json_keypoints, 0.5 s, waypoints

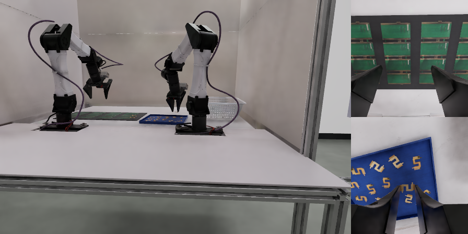R 239 -184 59, 38 -14 -91, -32 -95 1, 27. L 334 289 118, 52 -1 -86, -2 -100 0, 94. Camera -890 -273 226, 98 8 -18, 8 -100 0
{"right": {"points": [193.2, -167.3, 168.7, 246.6, -161.4, 58.9, 231.4, -205.8, 59.1]}, "left": {"points": [271.8, 290.3, 221.2, 332.5, 232.5, 118.1, 334.8, 346.5, 118.6]}}

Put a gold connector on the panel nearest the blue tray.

{"right": {"points": [280.1, 10.4, 171.0, 330.4, 23.7, 61.0, 326.2, -16.1, 61.6]}, "left": {"points": [271.6, 290.3, 221.0, 332.5, 232.2, 118.0, 334.8, 346.7, 118.5]}}
